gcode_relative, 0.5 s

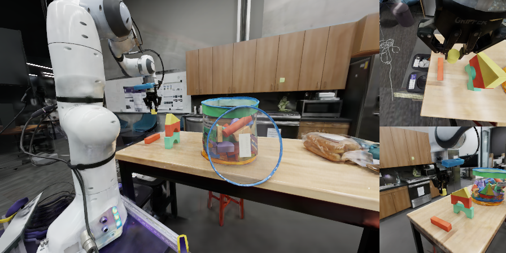R 497 276 229, 2 -3 -100, 25 -97 3, 38. Camera -163 -468 308, 81 55 -21, 55 -83 -4

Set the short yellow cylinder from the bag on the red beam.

G91 G1 X-2.9 Y19.6 Z-95.7 A0.1 B0.2 C0.1 S0.3
